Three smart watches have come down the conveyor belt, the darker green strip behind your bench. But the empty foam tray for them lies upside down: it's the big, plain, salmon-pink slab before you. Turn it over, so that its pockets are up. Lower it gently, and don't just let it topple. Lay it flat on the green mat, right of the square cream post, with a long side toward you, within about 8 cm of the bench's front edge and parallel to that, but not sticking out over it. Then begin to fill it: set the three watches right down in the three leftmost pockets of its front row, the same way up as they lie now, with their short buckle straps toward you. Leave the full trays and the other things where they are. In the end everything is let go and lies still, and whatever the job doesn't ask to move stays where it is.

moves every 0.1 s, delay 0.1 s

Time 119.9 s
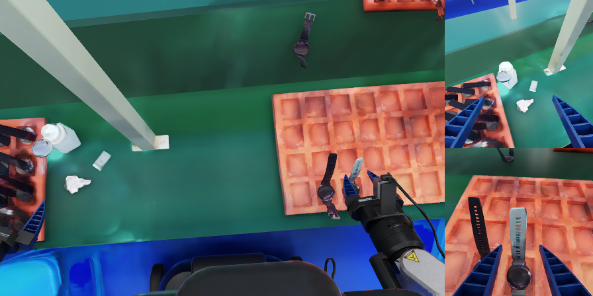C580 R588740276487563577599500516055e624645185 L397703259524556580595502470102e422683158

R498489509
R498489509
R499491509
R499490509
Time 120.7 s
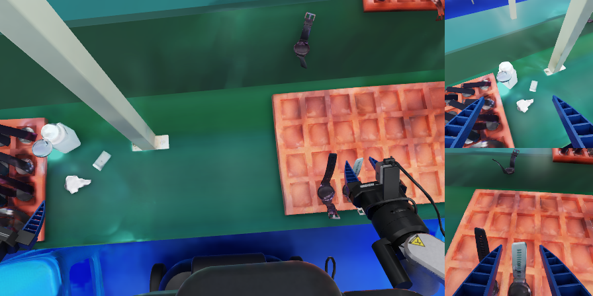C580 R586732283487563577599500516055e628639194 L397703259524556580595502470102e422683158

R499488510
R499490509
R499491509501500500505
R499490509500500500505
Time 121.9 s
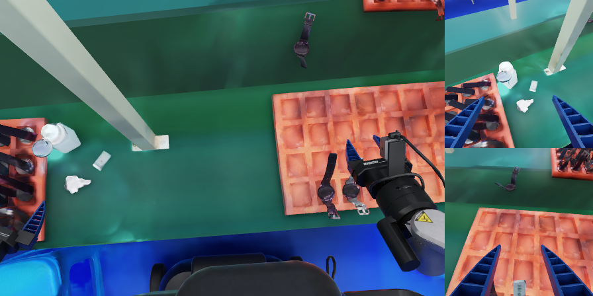C580 R584721293487563577599500517059e629629205 L397703259524556580595502470102e422683158

hold
hold
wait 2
R498501505
R495502511
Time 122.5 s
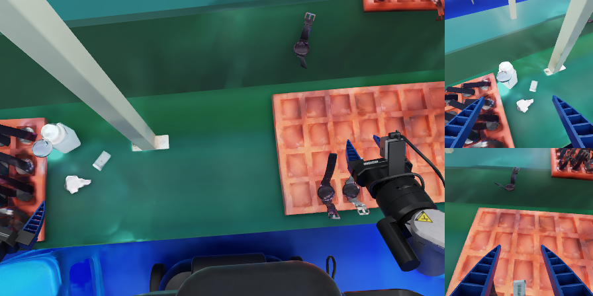C580 R584721293487563576599500517059e629630206 L397703259524556580595502470102e422683158

R494501515
R494500515
R494500514
R494501514
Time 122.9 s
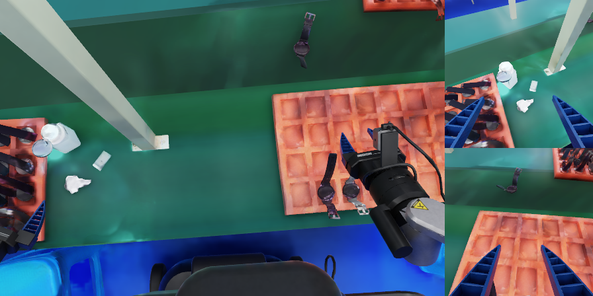C580 R581722298487563576599500517059e629634209 L397703259524556580595502470102e422683158

R495501515
R497500511
R497500510
R495502511
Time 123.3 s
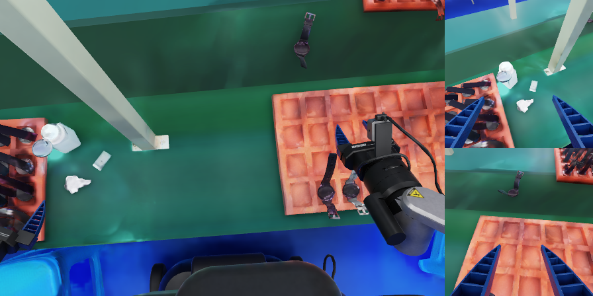C580 R579722303487563576599500517059e629638212 L397703259524556580595502470102e422683158

R494501514
R494501515
R494501515
R494501514
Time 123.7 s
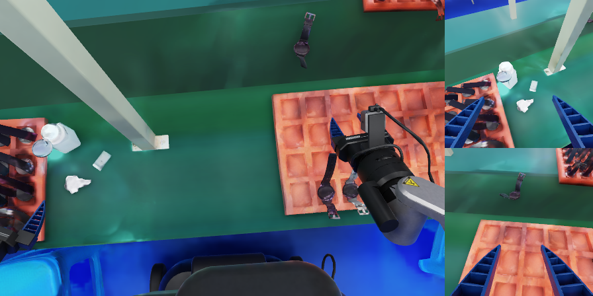C580 R576723308487563576599500517059e628642215 L397703259524556580595502470102e422683158

R494501514
R497501510
R497501510
R496502512
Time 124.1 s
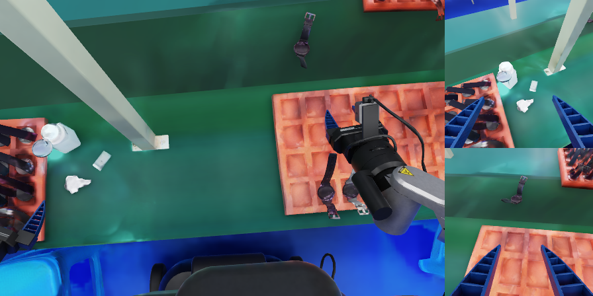C580 R574723312487563576599500517059e627646219 L397703259524556580595502470102e422683158

R494502514
R494502514499501500500
R494502514
R494500515
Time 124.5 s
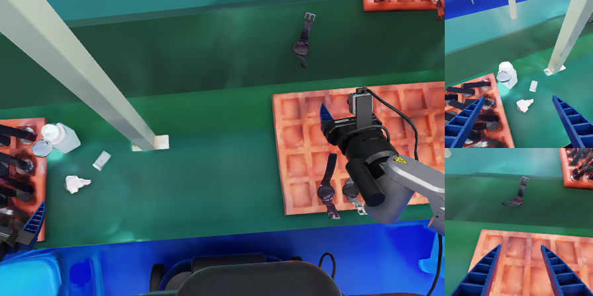C580 R571724317488564576599500516059e625650223 L397703259524556580595502470102e422683158

R495501512499501500500
R496502512497502500500
R495503514497503500500
R495502515497503500500
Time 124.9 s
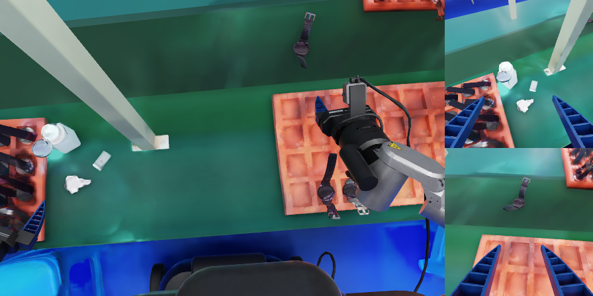C580 R569725322490567574599500514059e622652228 L397703259524556580595502470102e422683158

R494503514496502501500
R495502515497502501500
R497502511498502500500
R496503510496503500500
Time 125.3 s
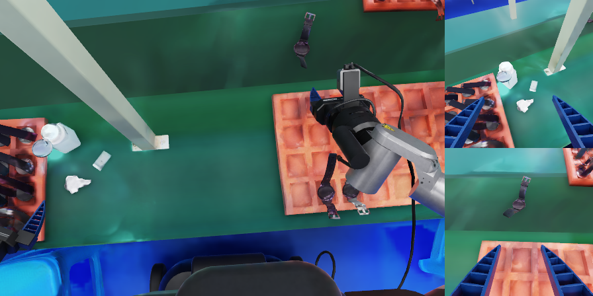C580 R567726326491570571599501511059e619655234 L397703259524556580595502470102e422683158

R496504512494504500500
R495503515494504501500
R495503515494504501500
R497502512496504500500
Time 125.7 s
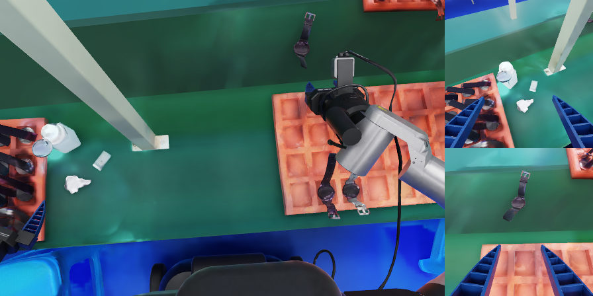C580 R565728331495577564600502505059e614657241 L397703259524556580595502470102e422683158

R496502512496504500500
R495505512494504500500
R495504515494504500500
R495504515493504501500
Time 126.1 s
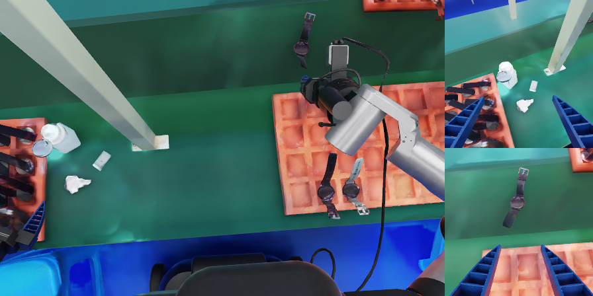C580 R563729335499582558600502499059e608658248 L397703259524556580595502470102e422683158

R496503512495504501500
R497502512496504500500
R496505510495503500500
R496503511495503500500
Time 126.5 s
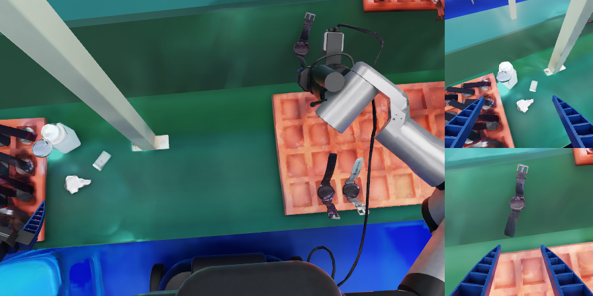C580 R561731340501586551600502495059e601659254 L397703259524556580595502470102e422683158

R497503510495504500500
R497503509496503501500
R497503508496502501500
R498502506497502500500
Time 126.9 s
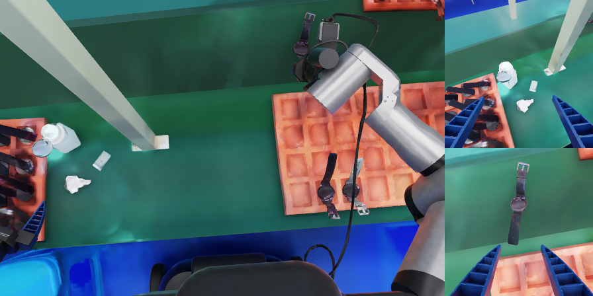C580 R560732343503589545600502491059e595658259 L397703259524556580595502470102e422683158

R497501506498503500505
R498503505497502500505
R498503505497502500500
R499502505498502500500
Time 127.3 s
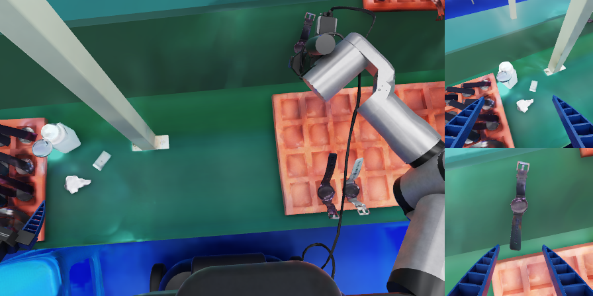C580 R559733345504591542599501488063e591658262 L397703259524556580595502470102e422683158

R498502504498501500500
R498503504497502500500
R498503504497502501500
R498502504498502501500
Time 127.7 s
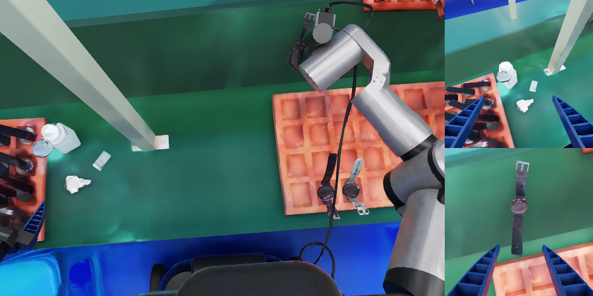C580 R558734347505592538599501486063e586658264 L397703259524556580595502470102e422683158

R499501505498502500500
R497501505498501500500
R498502504498502500500
R498502504497502500500
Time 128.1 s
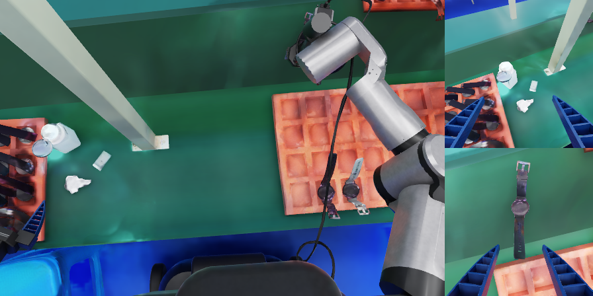C580 R557734349506593536599500484063e582657267 L397703259524556580595502470102e422683158

R498502504497502500500
R499501503
hold
hold
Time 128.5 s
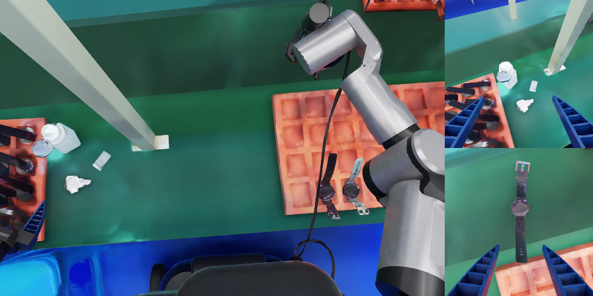C580 R557734350507594533598499482063e578656268 L397703259524556580595502470102e422683158

hold
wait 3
R500506501500500501489
R500512502500500500489
R501515502500500500493
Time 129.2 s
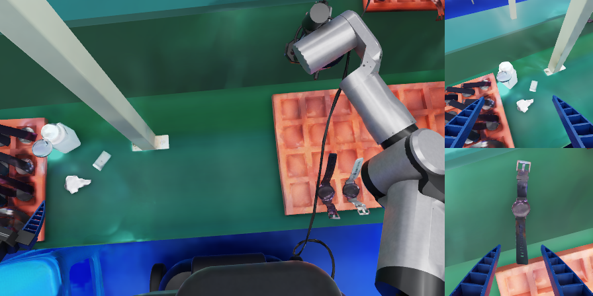C580 R557737350506594533598500482054e577657268 L397703259524556580595502470102e422683158

R502515503
R503515503
R502514503
R502514503
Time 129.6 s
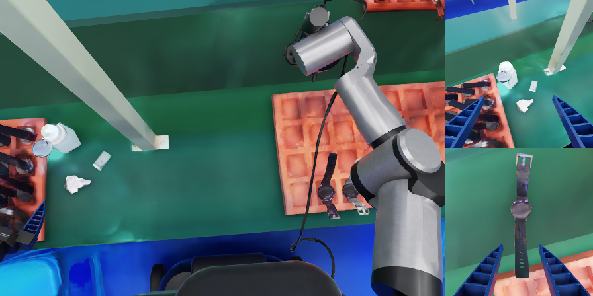C580 R557743352506594533599500483053e573658269 L397703259524556580595502470102e422683158

R502509502
R501507501500501500493
R500508502501500500493
R501506501500500500460
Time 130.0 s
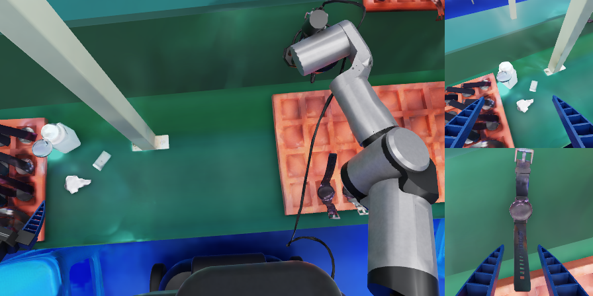C580 R557746353506594534598500482047e569659269 L397703259524556580595502470102e422683158

R501503500500500499460
R500500501500500500468
R499500500500500500482
R500499500500501500482
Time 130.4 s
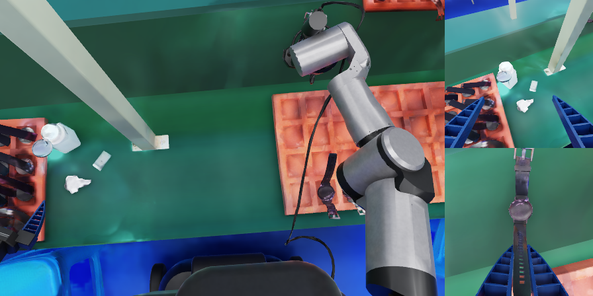C580 R557747352506594533598500482018e568659269 L397703259524556580595502470102e422683158

R500499501500500500482
R500499496
R498498491
R498499487
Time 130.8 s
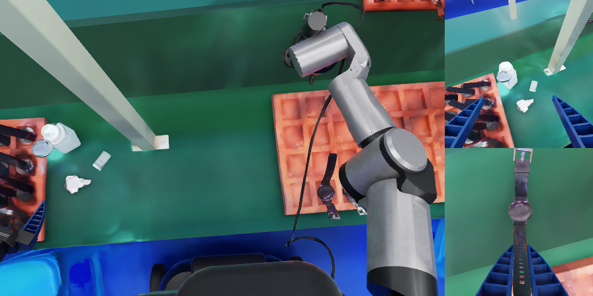C580 R557746351506594533598500481018e571660268 L397703259524556580595502470102e422683158

R497500486
R497501486
R497501486
R497501485
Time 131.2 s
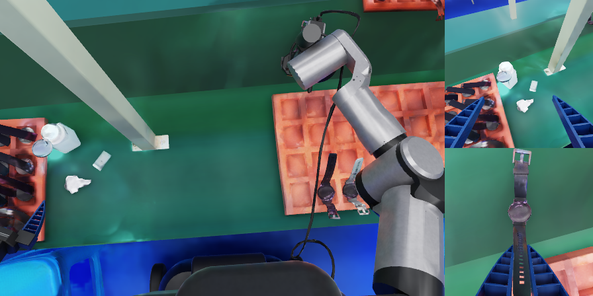C580 R556746345506594533598500482018e578662265 L397703259524556580595502470102e422683158

R497501486
R497501487
R498501488
R498500490
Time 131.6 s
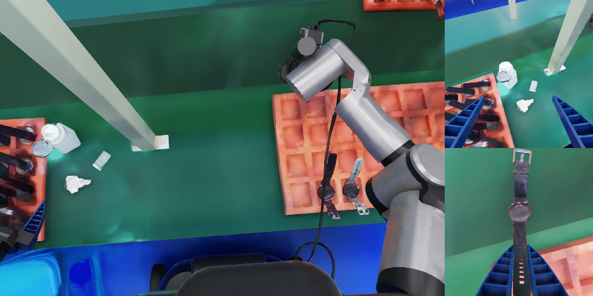C580 R554746340506594533598501482018e583664263 L397703259524556580595502470102e422683158

R499500491
R499500492
R499501492
R499501493
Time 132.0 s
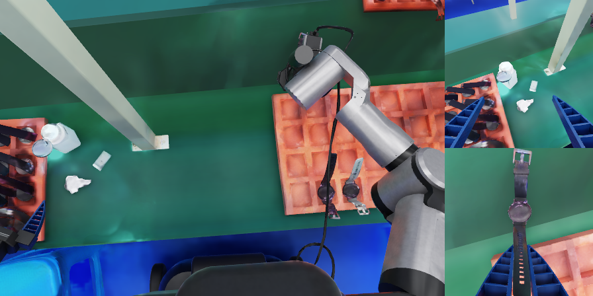C580 R553746337506594533598500482018e585665261 L397703259524556580595502470102e422683158

R499501493
R500500494
R500500495
R500500495
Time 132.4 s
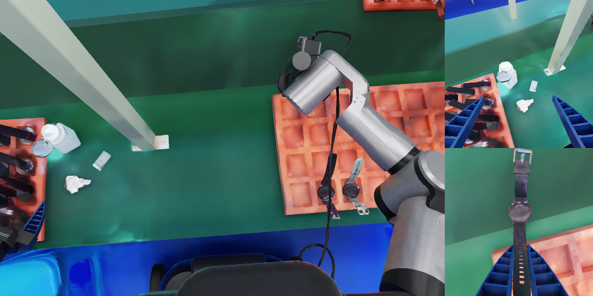C580 R553746335506594533598500482018e586666260 L397703259524556580595502470102e422683158

R500500495
R500501495
R501501496
R500501496
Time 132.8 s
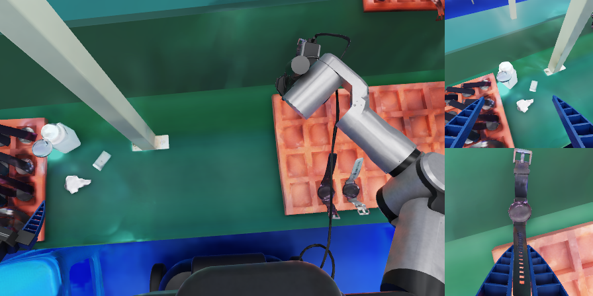C580 R552747333506594533598501482018e587666259 L397703259524556580595502470102e422683158

R500501495
R500501495
R500501495
R500501495
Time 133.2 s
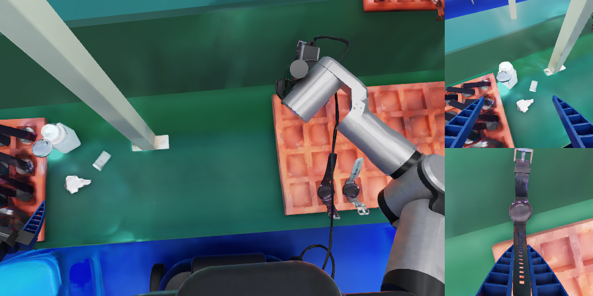C580 R552747331506594533598500482018e588667259 L397703259524556580595502470102e422683158

R501501496
R501501498500500499540
R502501499500500499540
R500500499500500500538
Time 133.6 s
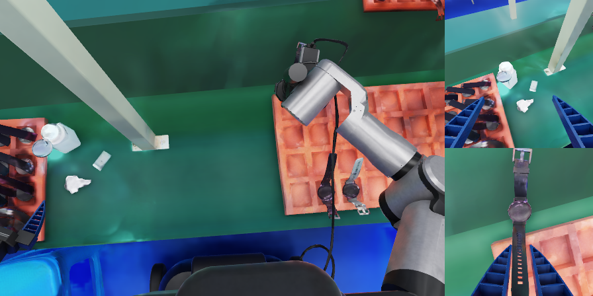C580 R552747330506594533598500482045e589667258 L397703259524556580595502470102e422683158

R500500499500500500518
R501500500500500500505
hold
hold
